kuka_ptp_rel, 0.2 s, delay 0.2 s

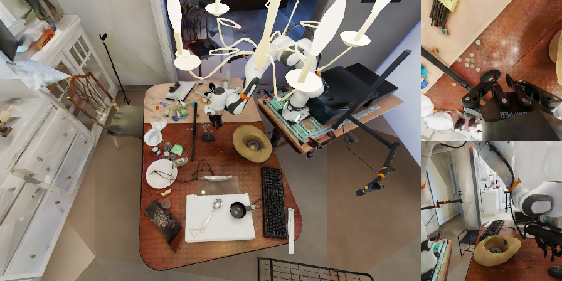R joints -23 33 9 -114 -7 150 -34, 596 -150 125, 4 0 -100, -40 92 -1, 32. Camera 991 578 1195, -24 -49 -84, -90 43 0

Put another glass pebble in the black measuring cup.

PTP_REL {A1 -0.58, A2 1.53, A3 -0.24, A4 0.89, A5 -0.24, A6 0.40, A7 -0.68}
GRIP(31.6)
